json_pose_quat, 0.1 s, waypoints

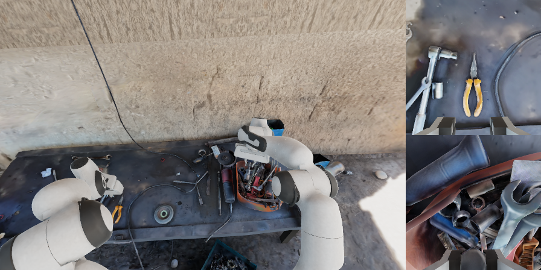R 642 -238 114, -47 17 -87, -34 -94 0, 17. L 452 533 186, 0 0 -100, -4 -100 0, 29. Camera -45 29 1133, 68 0 -73, -4 -100 -3
{"right": {"position": [0.642, -0.238, 0.114], "rotation": [0.046, -0.951, 0.165, 0.255], "gripper": 0.017}, "left": {"position": [0.452, 0.533, 0.186], "rotation": [0.000, -1.000, 0.018, 0.001], "gripper": 0.029}}

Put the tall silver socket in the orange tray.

{"right": {"position": [0.641, -0.237, 0.114], "rotation": [0.045, -0.951, 0.168, 0.256], "gripper": 0.038}, "left": {"position": [0.452, 0.532, 0.186], "gripper": 0.030}}
